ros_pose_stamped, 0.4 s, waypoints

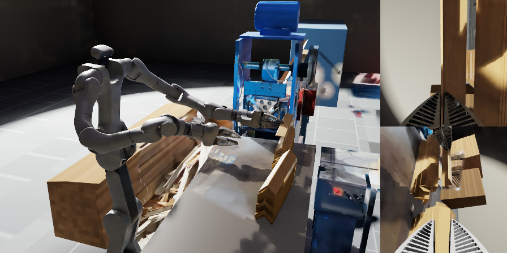R 486 -152 221, 76 57 -31, 39 -1 92, 24. L 644 244 182, 100 -2 -7, -7 0 -100, 3. Base. Camera 790 -1663 840, -31 89 -34, 95 33 0
right_pose: {position: {x: 0.4859, y: -0.1517, z: 0.2206}, orientation: {x: 0.447, y: 0.676, z: 0.551, w: 0.198}}
right_gripper: {position: 0.0243}
left_pose: {position: {x: 0.6441, y: 0.2441, z: 0.1819}, orientation: {x: -0.512, y: 0.522, z: -0.488, w: 0.477}}
left_gripper: {position: 0.0034}
base: {forward: 0.0000, left: 0.0000, turn_left: 0.000}

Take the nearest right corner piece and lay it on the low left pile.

right_pose: {position: {x: 0.4862, y: -0.1517, z: 0.2207}, orientation: {x: 0.447, y: 0.675, z: 0.550, w: 0.203}}
right_gripper: {position: 0.0263}
left_pose: {position: {x: 0.6475, y: 0.2456, z: 0.1653}, orientation: {x: -0.513, y: 0.520, z: -0.488, w: 0.478}}
left_gripper: {position: 0.0000}
base: {forward: -0.0008, left: 0.0000, turn_left: 0.001}
